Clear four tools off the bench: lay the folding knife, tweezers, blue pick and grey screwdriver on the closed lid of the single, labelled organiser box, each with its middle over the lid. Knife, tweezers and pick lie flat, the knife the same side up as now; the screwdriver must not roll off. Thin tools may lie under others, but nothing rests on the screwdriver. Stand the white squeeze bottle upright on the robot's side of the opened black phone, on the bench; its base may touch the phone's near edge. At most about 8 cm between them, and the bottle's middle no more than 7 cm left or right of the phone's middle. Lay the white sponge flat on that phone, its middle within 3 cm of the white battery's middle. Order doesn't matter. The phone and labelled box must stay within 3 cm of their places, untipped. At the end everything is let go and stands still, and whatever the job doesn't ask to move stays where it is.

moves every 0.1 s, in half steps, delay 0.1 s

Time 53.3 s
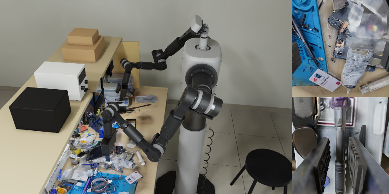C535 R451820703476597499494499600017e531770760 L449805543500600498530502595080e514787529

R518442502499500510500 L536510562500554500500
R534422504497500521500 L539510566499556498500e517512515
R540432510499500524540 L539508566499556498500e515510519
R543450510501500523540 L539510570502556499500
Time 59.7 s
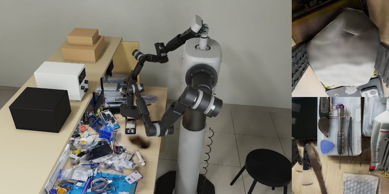C535 R461800704456590497494500600079e535764776 L473828640501600500594499466062e511778567

L500500500500500500514
L500500500498500501505
hold
hold
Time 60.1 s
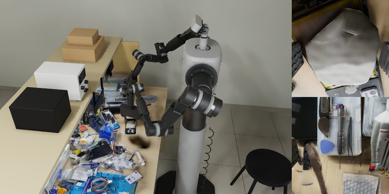C535 R461800704456590497494500600079e535764776 L473829640500600500594500466076e511778567

hold
L500480500497500502500
L500460500492500503500
L480430499483500507500
L462404494475498509500
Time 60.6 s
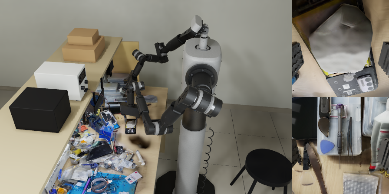C535 R461800704456590497494500600079e535764776 L472823639499600494594499467076e508775569

L425424487474498512492
L396456480474500512492e433410530
L402476476477498508500e444418520
L414482478483498507500
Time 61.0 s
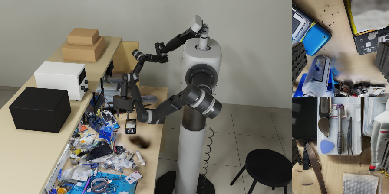C535 R461800704456590497494500600079e535764776 L454810634491596473595500468068e497758577

L441490486489500505500
L459490489492500506500
L480494494
L494498499
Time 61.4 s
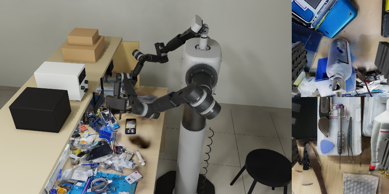C535 R461800704456590497494500600079e535764776 L445809632489594467595500469068e492749579

hold
hold
L496502486
L491504475
L482508452
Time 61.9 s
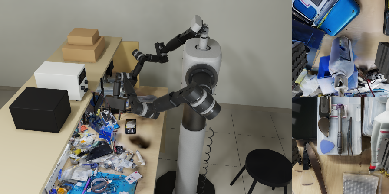C535 R461800704456590497494500600079e535764776 L444809631489594467595500468068e491750578

L479514435
L480526441e501538454
L485532452e508536468
L497530473
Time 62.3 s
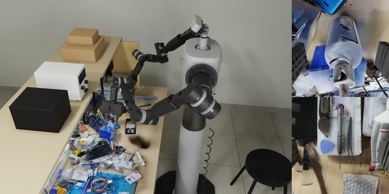C535 R461800704456590497494500600079e535764776 L440813619489594467595500468068e490755569

L497522485
L498510494
hold
hold
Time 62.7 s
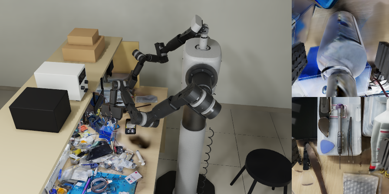C535 R461800704456590497494500600079e535764776 L440816617489594467595500468068e490757567

hold
L500500500500500500462
L502500499500500500462
L502500499500500500479
